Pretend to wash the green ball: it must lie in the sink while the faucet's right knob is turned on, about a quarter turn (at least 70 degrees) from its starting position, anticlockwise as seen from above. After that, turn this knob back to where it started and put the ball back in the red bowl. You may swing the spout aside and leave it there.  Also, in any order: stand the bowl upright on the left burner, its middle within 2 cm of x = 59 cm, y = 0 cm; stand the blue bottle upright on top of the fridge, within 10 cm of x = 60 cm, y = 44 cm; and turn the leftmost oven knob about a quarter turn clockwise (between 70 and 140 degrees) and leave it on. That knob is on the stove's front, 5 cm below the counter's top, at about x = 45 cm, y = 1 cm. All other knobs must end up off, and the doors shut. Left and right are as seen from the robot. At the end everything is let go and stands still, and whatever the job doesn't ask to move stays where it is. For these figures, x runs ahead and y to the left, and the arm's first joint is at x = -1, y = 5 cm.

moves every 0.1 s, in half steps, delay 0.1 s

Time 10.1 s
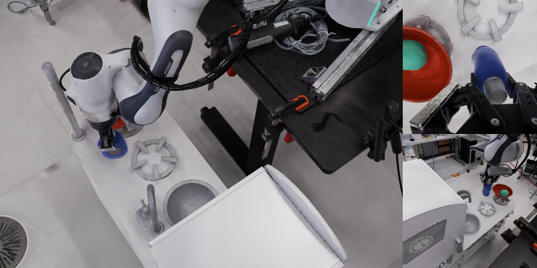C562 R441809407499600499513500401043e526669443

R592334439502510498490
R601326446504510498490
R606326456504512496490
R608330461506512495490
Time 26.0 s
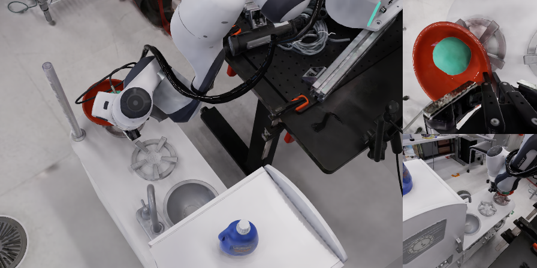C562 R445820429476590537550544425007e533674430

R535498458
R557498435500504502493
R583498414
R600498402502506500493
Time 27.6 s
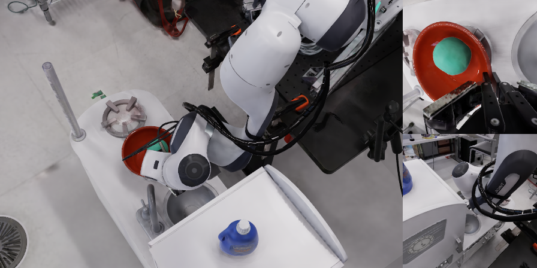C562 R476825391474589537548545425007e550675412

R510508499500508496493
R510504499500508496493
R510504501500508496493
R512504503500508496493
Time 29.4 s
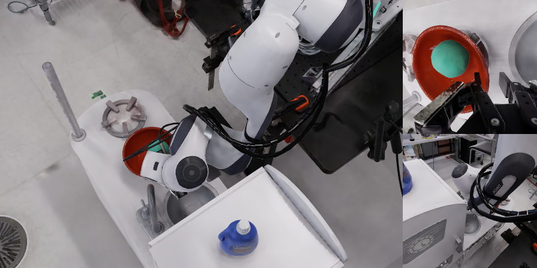C562 R477826391477590538547544423032e550677413

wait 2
R504488496496500498500
R505478493492498497500
R509454489483496490500
R513432490474494485500
R510420521469496479521
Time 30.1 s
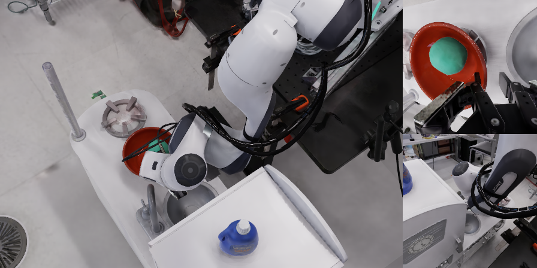C562 R477824389479592533549539422032e547673415

R506414550465498478521
R502418584463498474519
R500424605461500472509
R499440601463500476526
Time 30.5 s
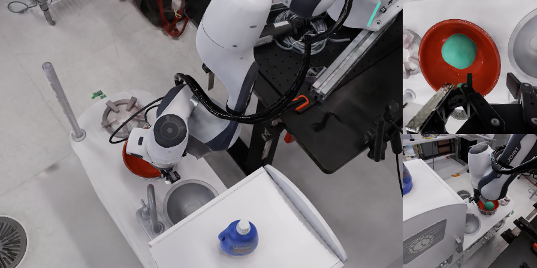C562 R473816395488597519553522418053e538662425

R500452587467500480526
R507468558474498487524
R514480531483498490514
R521486506489498495500
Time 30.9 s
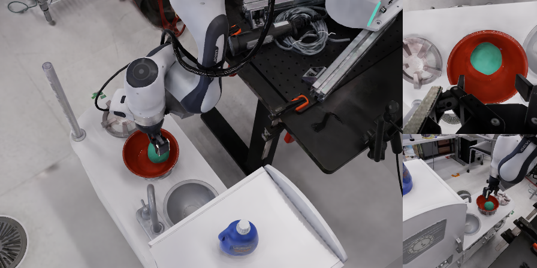C562 R469811410499600503554503416080e526654444

R525490493494498499500
R525490489
R523490493
R518490498
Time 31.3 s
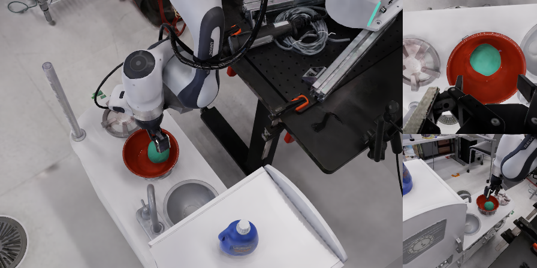C562 R470811409500600500555500416080e525653448

R516490502
R514490502
R510492503
R504494504
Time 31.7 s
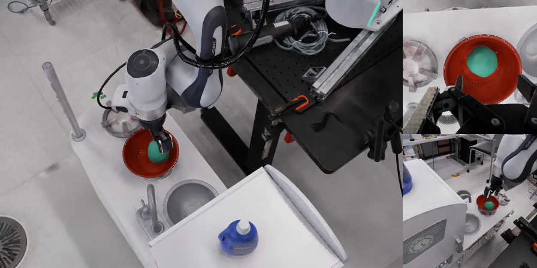C562 R472810409500600499555499416080e525652448

R498496504
R496500504
R496502502
R498504500
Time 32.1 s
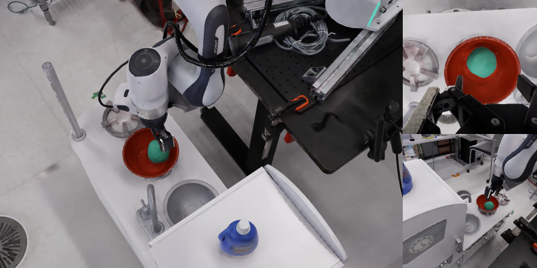C562 R472809409500600500555500416080e526651447

R498504498
R498504498
R498504498
R498504498
R498504498
R498504498
R498518498
R498532498
R498570498
R494604497
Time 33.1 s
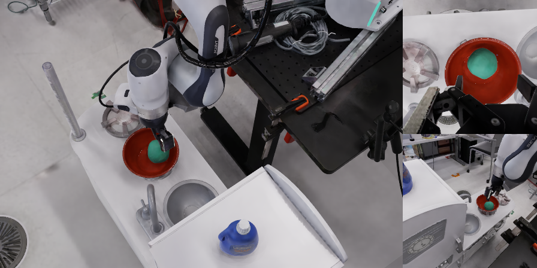C562 R473810410500600500555500416080e526653447

R491620495500500500495
R489624493500500502495
R485602492
R483578490
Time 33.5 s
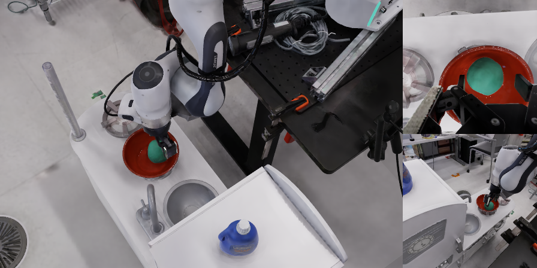C562 R474825411501600501555500416074e524664446

R481548490
R481528490
R483514492
R487510495
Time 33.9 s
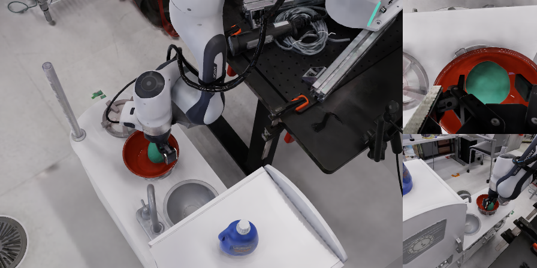C562 R473830410500600501555501416074e524671445

R492510497
R494510499
R496510498500500500460
R498508500500500498460
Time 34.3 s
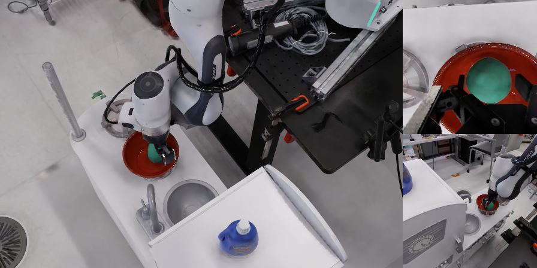C562 R472831410499600500554501416073e524672445

R498506500500500498460
R500502500500500498460
R502502502500500498460
R504500502500500498460
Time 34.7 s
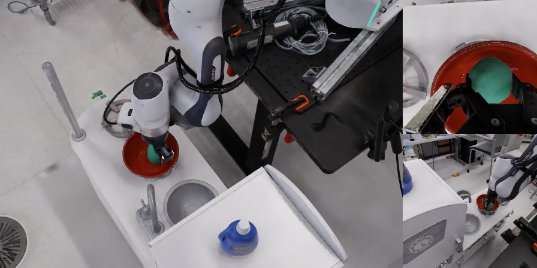C562 R471831409499600500555501416055e525673445

R504500502500500498460
R504500502
R504500502
hold
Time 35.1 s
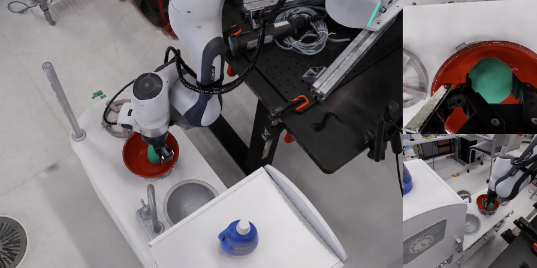C562 R471831409499600500555501416055e524673445

hold
R504488500
R502474500
R502440500
R504404500
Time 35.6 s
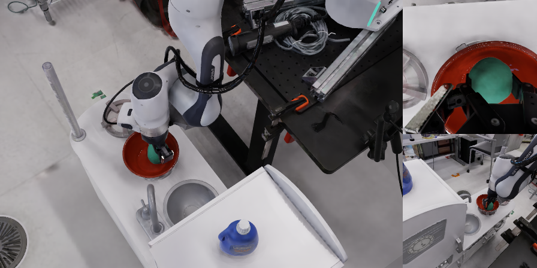C562 R471831409500600500554500416055e524672445

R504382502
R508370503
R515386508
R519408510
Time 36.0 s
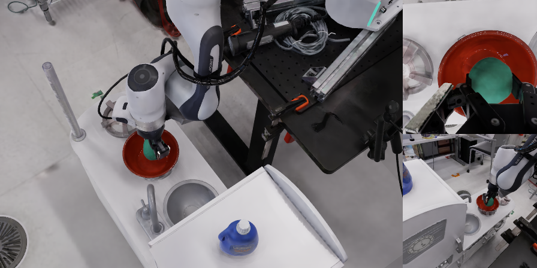C562 R469819408499600499555500416055e524663446

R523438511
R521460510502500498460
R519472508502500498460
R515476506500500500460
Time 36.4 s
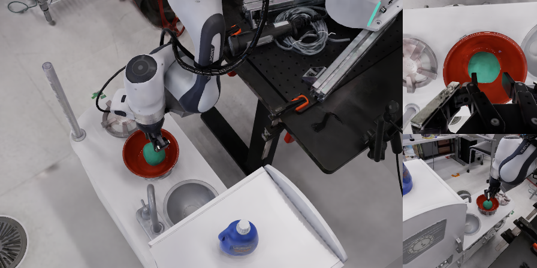C562 R470814409500600500555500416034e525656446

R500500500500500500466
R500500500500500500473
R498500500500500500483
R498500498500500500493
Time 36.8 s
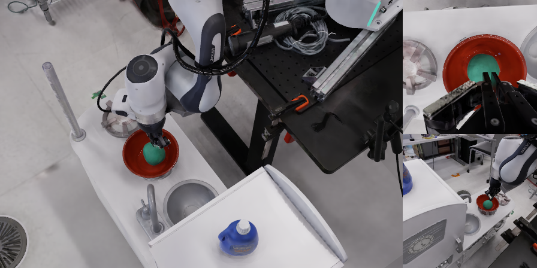C562 R471814409500600500555500416000e525656446

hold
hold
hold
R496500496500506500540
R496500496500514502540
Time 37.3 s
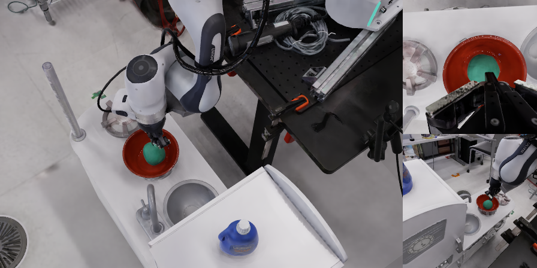C562 R471814409501600500555500416002e525656446

R494502497500528502540
R491504495500540502540
R489506493502548502540
R487508493502552504540
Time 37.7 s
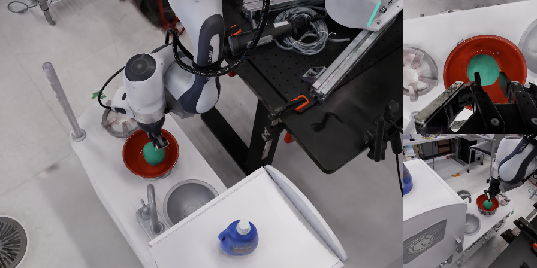C562 R471814409502600499544498410037e525656446

R485510496504554504538
R485512496504556504528
R483524496504548504518
R486536498504542504509
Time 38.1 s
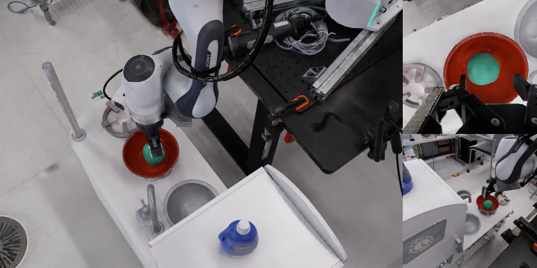C562 R470814408502600498521498402075e526657444

R486562500504530504500
R488584501504520504500
R488590501505512506495
R486592500505508506495
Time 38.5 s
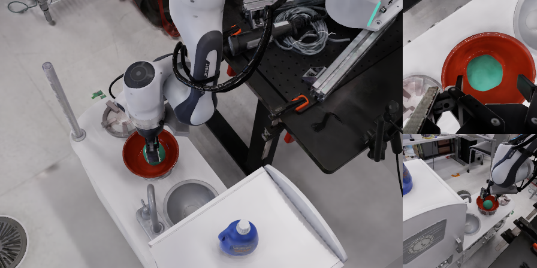C562 R470821408502600499508498400079e526663442

R482574498503506506500
R479558496503506508500
R479536494503506508500
R479520496503506508500
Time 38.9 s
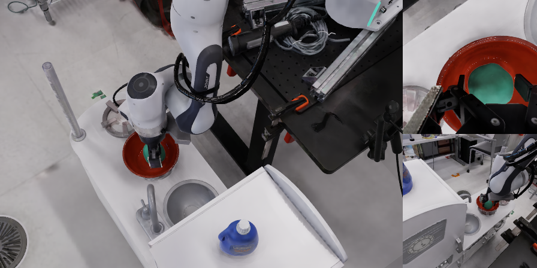C562 R471832408502600499507499400074e526673441

R481510496503504506500
R484506498503504506500
R486504500503504506500
R490506501503504506500
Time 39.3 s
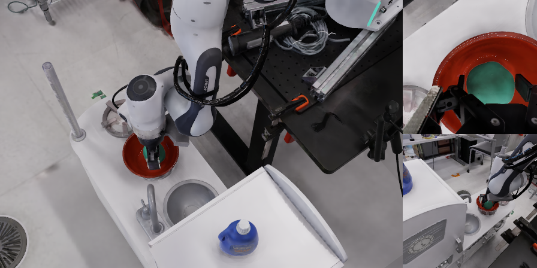C562 R470833408502600499507499400074e526675441

R492506501502504504460
R494506499502502504460
R496504498502502502460
R496502500500500502460
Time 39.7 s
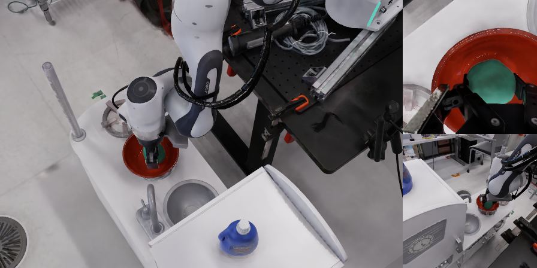C562 R468833408500600500505500400057e527676440

R500502500500500500460
R500502502500500500460
R500502502500500500460
hold
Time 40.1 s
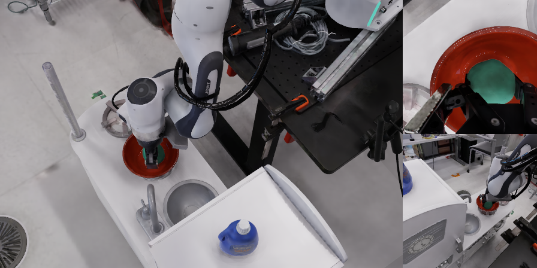C562 R468833407500600501505501400057e527675440

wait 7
R500488502
R500476502
R502442502498504500490
R504408500498510498490
R516380496498526496490
R525362491495540493490
R551378474492556487490
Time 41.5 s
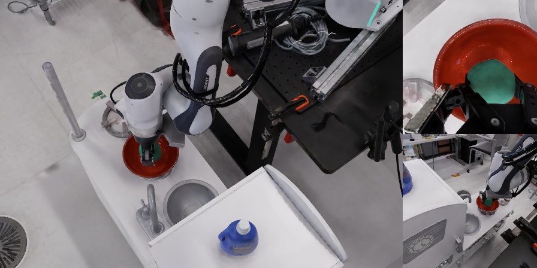C562 R466824407498600499495499400057e527669440

R577398455492566483490
R605430434492574479490
R619454418493580475490
R625468409493582475490
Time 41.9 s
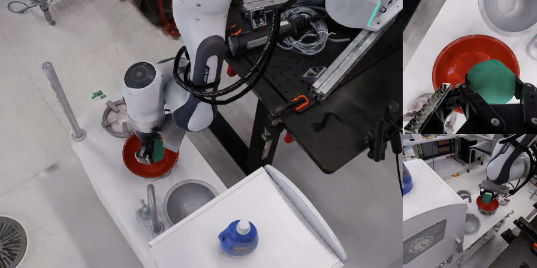C562 R474815398503600493460495408057e529659437

R620472408493582475490
R607486415493576477490
R594496421494570481490
R573532433494556485490
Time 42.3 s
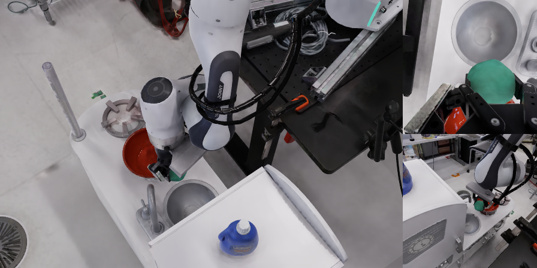C562 R488816384509599487428498431057e533659430

R555570439495542489490
R535614450497526492490
R517648452498516496490
R505656453496510498490
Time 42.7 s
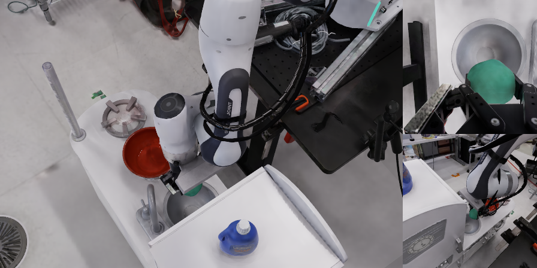C562 R496828378512598485418501443057e536669427

R497650454496506500490
R495624456
R493600458
R493568460
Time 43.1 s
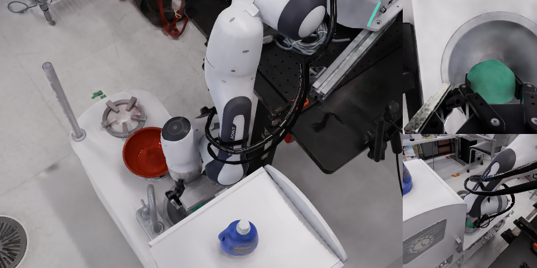C562 R497848376511598484416500445057e539689426

R494544464
R493522471
R493506477
R496498480
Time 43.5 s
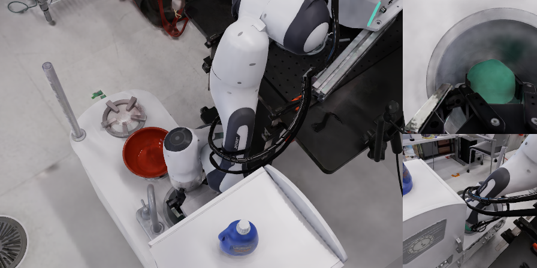C562 R497855373510598483416499446057e542698427

R498494484
R503492488500500496516
R505494489502500496516
R505494491502500496516
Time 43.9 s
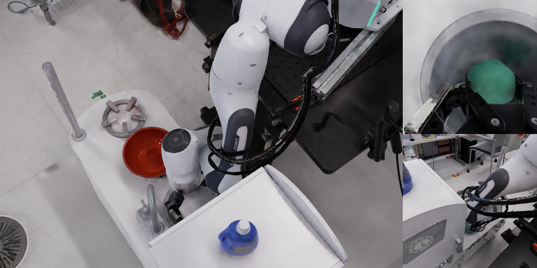C562 R496855372510598483416499446060e543700427

R503496494500500498511
R502496496
hold
hold
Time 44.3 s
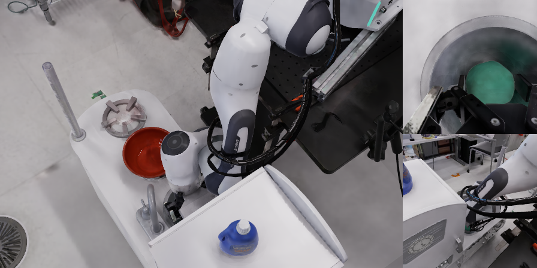C562 R496854371511598483416500445074e543700426

hold
hold
hold
hold
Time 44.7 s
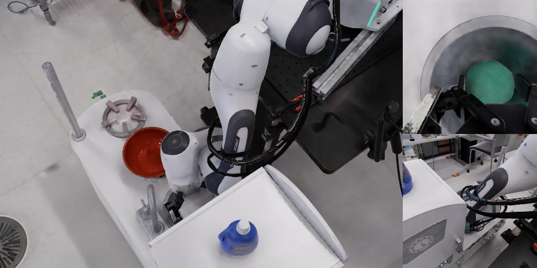C562 R496854371511598483416500446074e543699426

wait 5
R498486504
R497474506
R493440513500500500510
R492408517500500498510
R485374524496500504508
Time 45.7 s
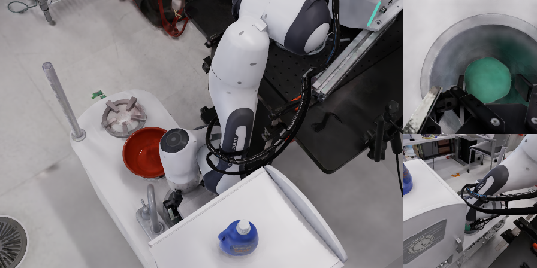C562 R494850372510598483416499446084e541694426

R477350531493502509500
R462346541483506524460
R453348548474510535460
R442378541476508535460
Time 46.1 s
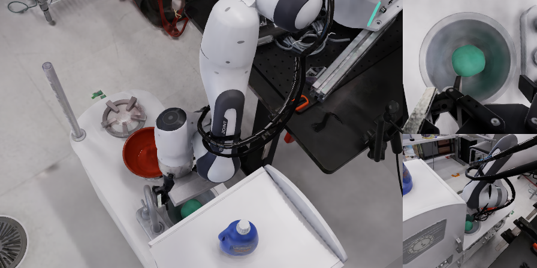C562 R484831374497597475415484450074e534679430

R435406530479506529460
R424440503488502517468
R416466473493498511478
R415482443497490510488
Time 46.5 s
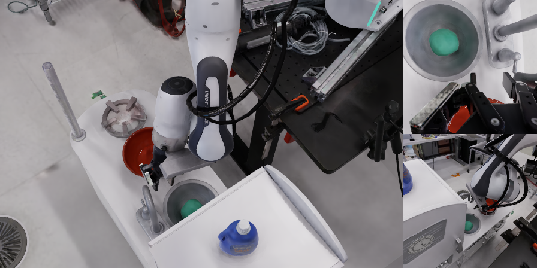C562 R473820379485593468415471456033e527671439

R413494423499484508500
R417502409503474512500
R420512400506466513500
R436518401506458517500
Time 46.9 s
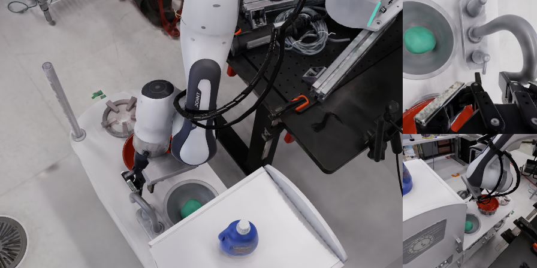C562 R462817370485593466422468447031e530674435

R451522403508454521500
R466522417508454521500
R478522428508454521500
R488522447508462515500
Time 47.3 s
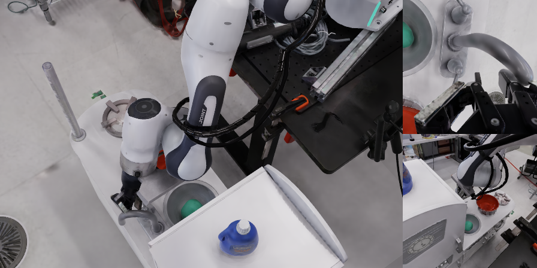C562 R457817357484593466438464431031e534681430

R492522463505472511500
R496522486503486506500
R498520502502498502500
R507520527500516496500
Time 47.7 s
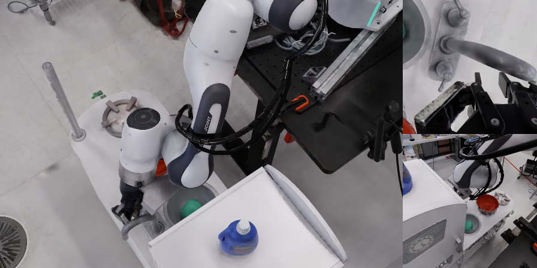C562 R457818354484593466445463425031e535685429

R511518547497530490500
R518518568492544485500
R525512582492552481500
R529504575492550481500
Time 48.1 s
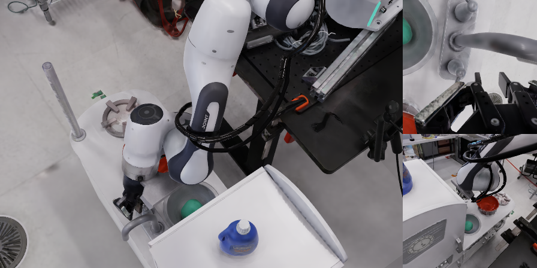C562 R458822363483593466432464436031e534684431

R529494563492546483500
R527486541492536487500
R525484525495526489500
R519484512497516492500
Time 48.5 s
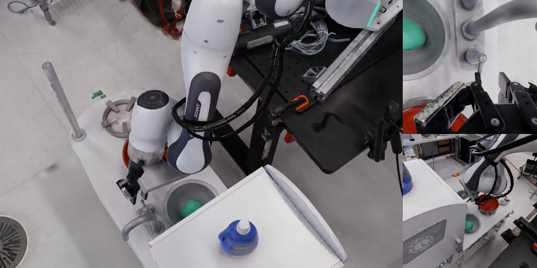C562 R461824372483593467420467450031e531681435

R514486502497512494500
R510486497498508496500
R507488495498506498500
R506490495498506498500
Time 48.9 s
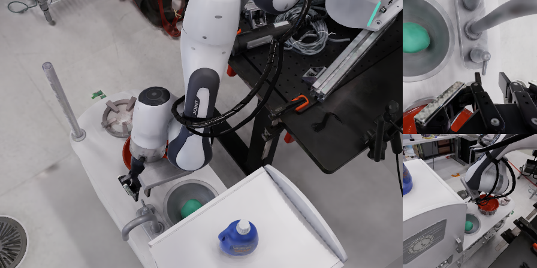C562 R462823372484593467418469452031e530679435

R506490495498506498500
R504492498
R502494498
R500496500
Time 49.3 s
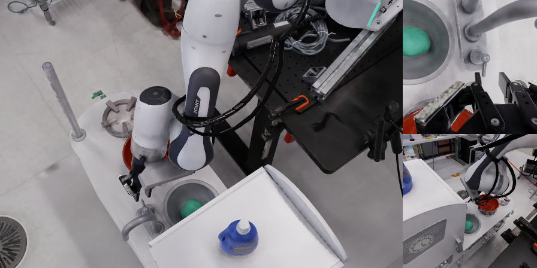C562 R462822372484593466416469455031e530678436

hold
hold
hold
hold
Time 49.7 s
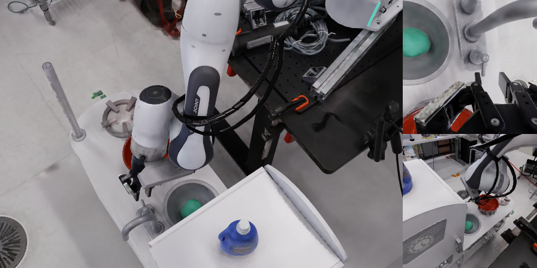C562 R463822372484593466416469455031e530679436

R498510496
R495518493
R492536487
R490552481
R488556479
R486556480
R484544482502492504487
R482532484503486506487
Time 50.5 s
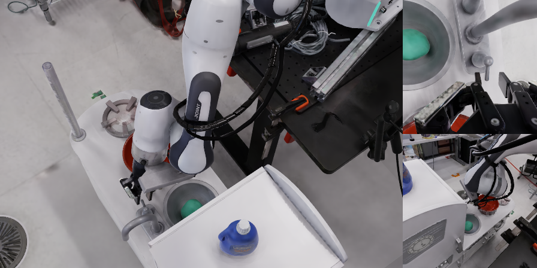C562 R463827371484593466416469455029e531683435

R478524482503470512489
R478518482506456515500
R476518481506442519500
R476518481506434521500
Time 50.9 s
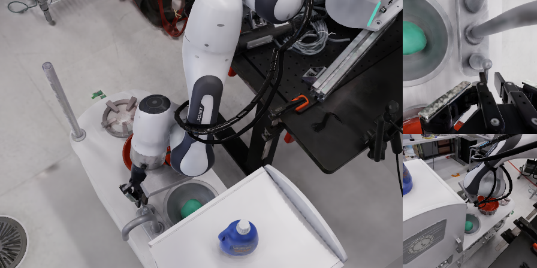C562 R461827369484593466426466442018e531686436

R477518478505430524500
R477518476505428526500
R481518474505426526500
R483518472505426528500
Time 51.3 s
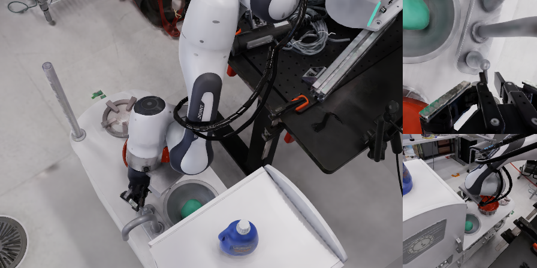C562 R460827366485592464450462423018e531688438

R487518471505428528500
R489518471503430528500
R493518475503438524500
R494518479502444520500
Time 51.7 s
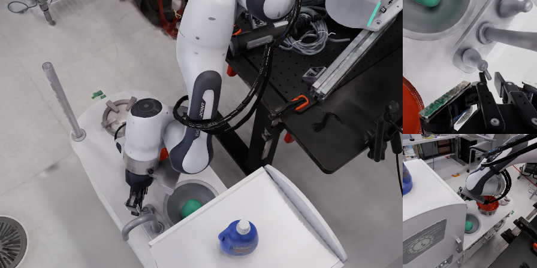C562 R459827363486591461487459409018e530692440

R494518485502458516500
R495518489501468512500
R493518493501480508500
R494518497503486506500
